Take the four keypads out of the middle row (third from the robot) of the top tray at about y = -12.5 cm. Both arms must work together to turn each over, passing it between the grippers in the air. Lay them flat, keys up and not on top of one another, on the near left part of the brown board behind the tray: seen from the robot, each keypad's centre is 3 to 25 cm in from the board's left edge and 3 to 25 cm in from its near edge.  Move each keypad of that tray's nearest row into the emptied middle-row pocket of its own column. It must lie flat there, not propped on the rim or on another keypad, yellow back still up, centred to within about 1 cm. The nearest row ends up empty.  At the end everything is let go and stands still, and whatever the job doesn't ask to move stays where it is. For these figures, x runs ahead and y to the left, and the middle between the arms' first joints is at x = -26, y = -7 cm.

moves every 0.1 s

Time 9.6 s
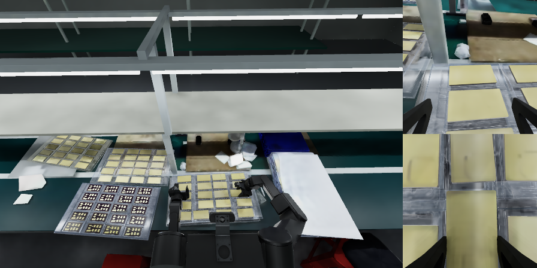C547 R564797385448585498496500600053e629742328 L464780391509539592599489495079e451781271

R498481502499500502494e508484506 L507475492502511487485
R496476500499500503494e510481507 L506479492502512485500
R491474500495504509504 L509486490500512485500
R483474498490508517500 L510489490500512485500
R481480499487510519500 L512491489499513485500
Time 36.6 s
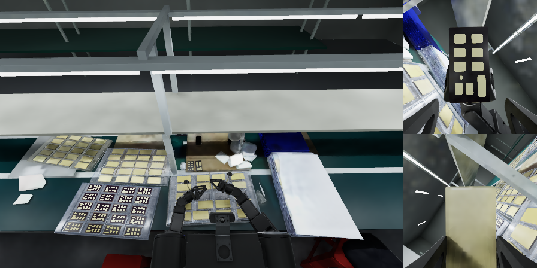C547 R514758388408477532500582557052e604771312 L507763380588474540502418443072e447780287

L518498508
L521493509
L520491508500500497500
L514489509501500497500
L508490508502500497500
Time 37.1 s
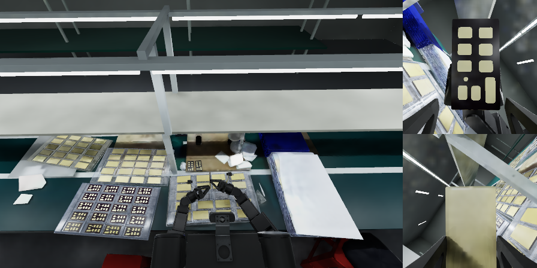C547 R514758388408477532500582557052e604771312 L513764381588475541502417445072e450781288

L506492507
L506493506
L506491506
L506491506
L504493504
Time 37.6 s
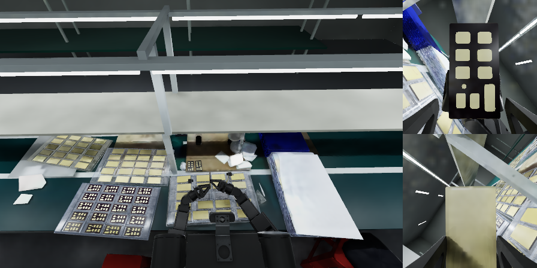C547 R514758388408477532500582557052e604771312 L514763383587473541501417444072e452781290

L502497502
hold
hold
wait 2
L500499500500500500475
L500499500500500500475
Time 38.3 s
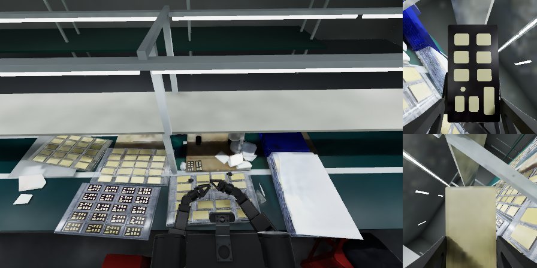C547 R514758388408477532500582557052e604771312 L514762383587473541500417444057e452781290

R500500500500500500514 L500498499500500500487
R500500500500500500507 L500499499500500500494
R504501499 L498498499500500500494
R507502498 L496499499500500500494
R518504496500500498500 L490498506500500501504
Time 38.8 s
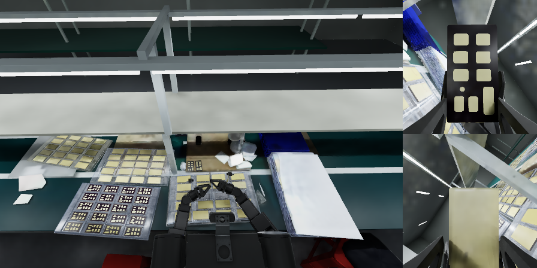C547 R515758388408477532499582557060e606770312 L514762383587473541500417444053e452781291

R527506495501500497500 L484497513
R539507492507495488500 L479499527498496510500
R545515490510491479500 L474507537495493519500
R549515489513490473500 L474507538495492524500
R548512488515488470500 L480504539495492526500
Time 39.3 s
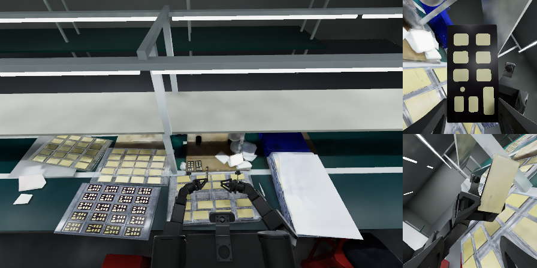C547 R533760383401499516511569572060e621760312 L508767398587501549526414455053e447778301

R544515479516486470500 L487502537495492526500
R539517474516486470500 L492505536495493527500
R532520467515486470500 L496508533495493527500
R526520462516486471500 L497512534494493527500
R515521458515485472500e518485487 L499515534493493526500
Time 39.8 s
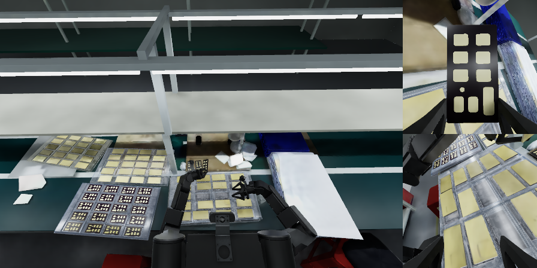C547 R549769370413549500519533592060e636746311 L505772417567546558570434473053e446771319

R506524455514484472500 L500520535492493527500
R493526455515484473500 L505525531491493526500
R488529455514484472500 L510527530490493525500
R477530459510486479500 L510531527490493525500
R469530464507488485500 L507533527490493526500
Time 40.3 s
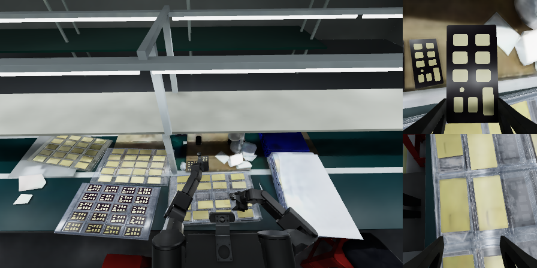C547 R549780357445583503506501600060e637746310 L506782432532576557594467491053e453759339

R467529472501493494500 L505541524489492526500
R473525479497497500500 L503546524489492526500
R491525489497500499500 L502547515491495516500
R498525491496500499500 L496546507494497508500
R504523493496500498500e501501496 L488539499495497503500
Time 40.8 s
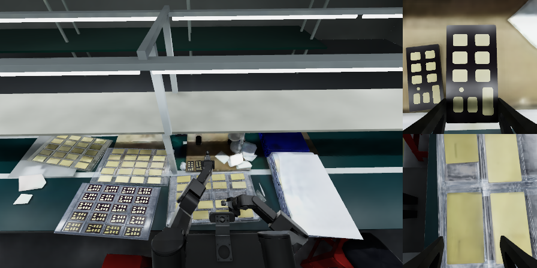C547 R538790351448585503500497600060e629755311 L511800443500587550600499501053e473745354

R503520492496500498500e501501497 L486530496495497502500
R503515492497500498500 L494512499
R504512494 L501503500
R504511493497500498500 L502499501
R504511493497500498500
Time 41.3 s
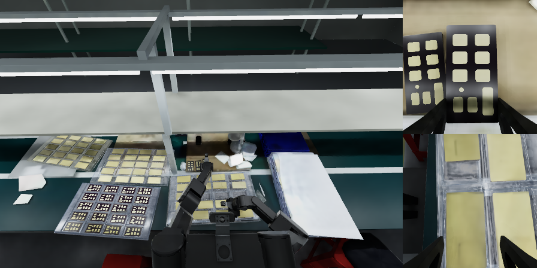C547 R538791351448585502500497600060e628755311 L509805443498588548600502502053e474744355

R503511493497500498500
R504511493497500498500
R503508494
R502505496
R501502499
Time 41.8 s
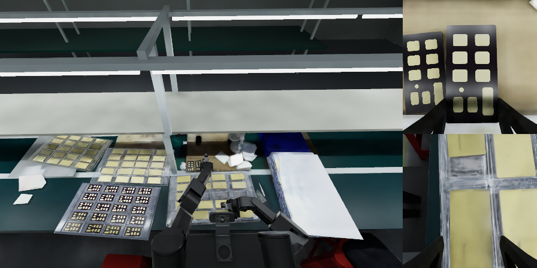C547 R538794350449586500500500600060e628755310 L509805443499588548600500502053e474744355

R501502499
hold
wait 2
R500503499 L501504500500499499500
R500506499500499500500 L503507500501499498500
R500508499 L505509499
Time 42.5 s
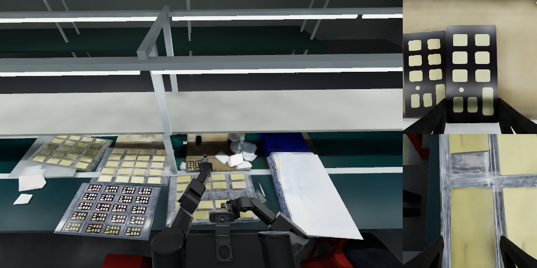C547 R539795349449586500499500600060e628755310 L507807443499588548600499504053e474744355

R500508500 L508508498
R499506500 L508506497
R498504500 L506503499
R497503500 L505504499
R497503500 L505505498
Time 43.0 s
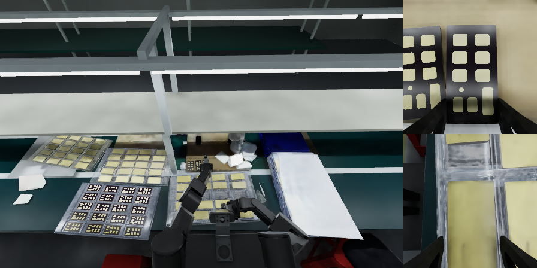C547 R539798349450587500500500600060e628756309 L508809443499587549600499503053e476743355

R497502499 L505506497
R497502499 L504507496
R497502499 L504507495
R497502499 L504506494
R497501499 L504506495
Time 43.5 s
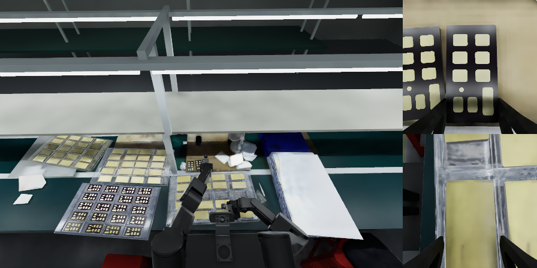C547 R539799350450587500500500600060e628756309 L509809444499587549600499503053e477742356

R497500499 L504505495
R496500498 L504505495
R496500498 L503504497
R497500499 L503503497
L502503497
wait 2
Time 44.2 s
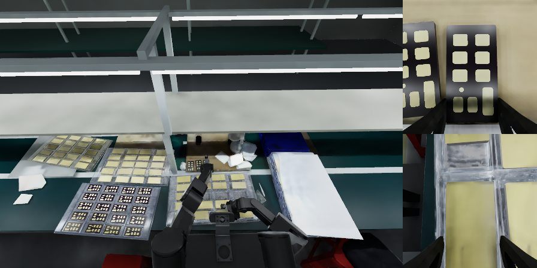C547 R539799349450586500499500600059e628756309 L510810443500587548600499503053e478742355

hold
hold
R500500500501499500486
R500500500501499500486
R500499500500500500493
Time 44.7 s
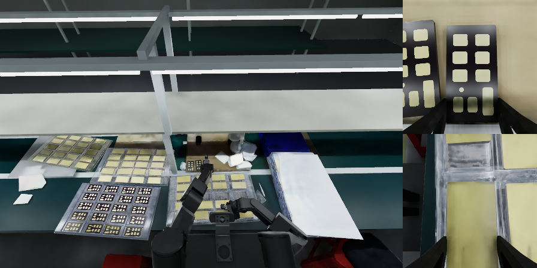C547 R539799349450586500499499600052e628756309 L510810443500587548600498503053e477742355

R500499500500500500494
R500499500500499500494
R500499500500499500504
hold
R500494502 L499500500501501500514
R500489503 L499500500501501500507
R500487504 L497496503
R500484506 L494492506
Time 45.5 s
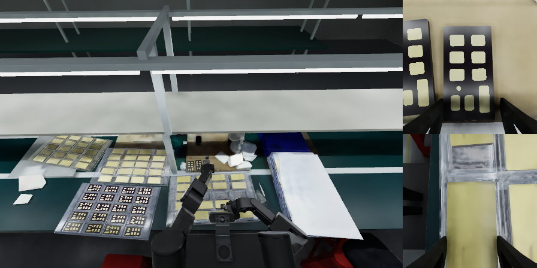C547 R538797348450587497498502600052e628756310 L511810442501587549600497502060e476743354

R501481511 L492482507
R501480515 L490473508500501501500
R501480522503500500500 L482461500503512502500
R502481524 L475458487503521502500
R503485527 L466464474504529502500
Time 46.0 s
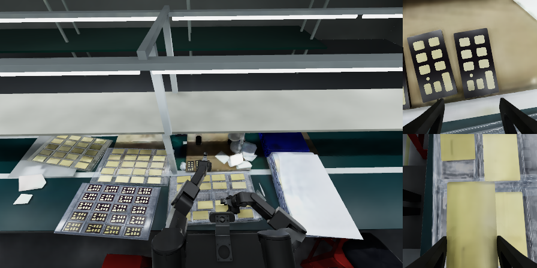C547 R538790355450586498497500600052e627753316 L504798438510589544598498482060e460747351

R503488528 L466468465503534503500e420506478
R502490528501500500500 L470469461502535502500
R500490528 L471471459503535503500
R501491530 L470479456501534503500
R501492530e497486522 L468486453500535504500
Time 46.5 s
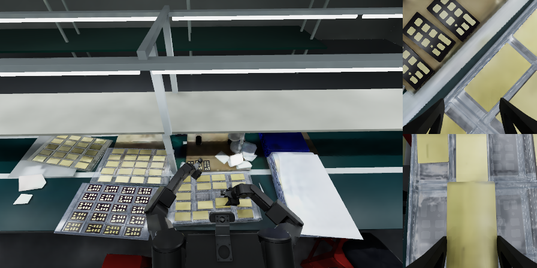C547 R539786365450586498497500600052e626750323 L491787419530590531572500430060e429746341

R502494530e497485522 L465491454500534505500
R504495529501500500500 L464492454499533505500
R502497529 L465494454499533505500
R500499530 L465495456500533504500
R500503526 L468497461500524503500
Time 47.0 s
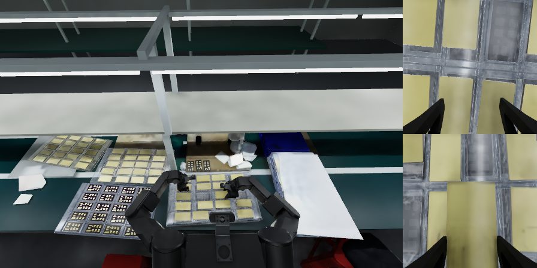C547 R539786378449586498496500600052e622745332 L474786390537593504512499401060e408736331

R502507521 L469501466501513503500
R503508512 L480510472501507501500
R502506507 L487521478
R501507504 L496519489
R500511504 L498513498
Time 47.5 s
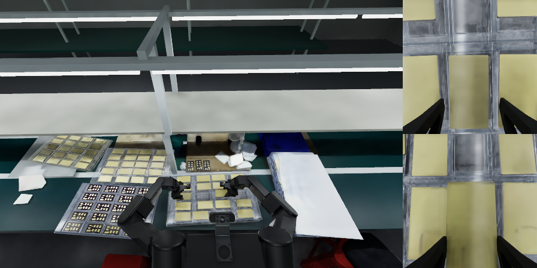C547 R539791382450586499496499600053e620746334 L467792379537593501502500400060e402735324

R500510503 L499508503
R500510500 L500509501
R501505501 L501507501
L503504501
R500499502 L504502502
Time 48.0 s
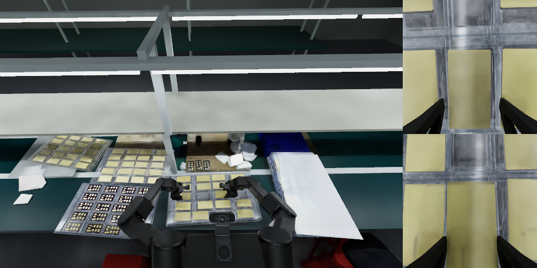C547 R539794382450587498496500600053e619747334 L465794379536593501502500400060e402736323

L504502502
R500499502 L504502502
R501499501 L504502502
L503501501
hold
hold
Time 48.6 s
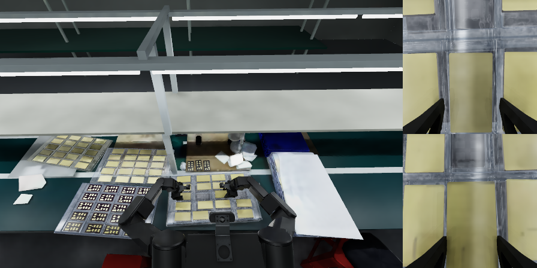C547 R539794382449586498496500600053e619747333 L466794380537593501502500400060e403736323

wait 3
R499502500500499498500 L500504500
R498505500500500497500 L500507500
R497505500 L500508499
R496505499 L500507500
R498506499 L500505501
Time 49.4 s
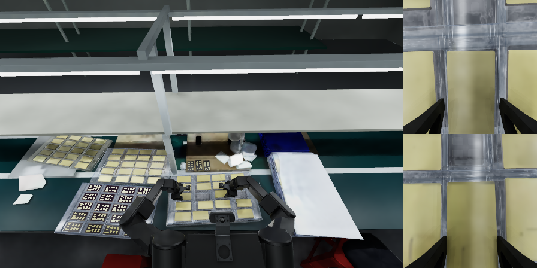C547 R539795382451587500497499600053e618748334 L466798380536593501502501400060e403738323

R498506498 L500505500
R498505499 L500504500
R498504499 L500503500
R498504498 L500502500
R498504498 L500502500
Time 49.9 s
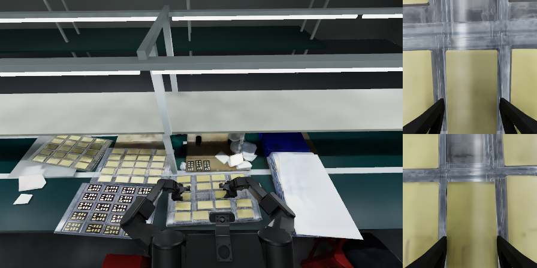C547 R539796382451587500497499600053e618748333 L466799380536593501502501400060e404739323

R498503498
R498502498
R498502498
R498502498
R498501499
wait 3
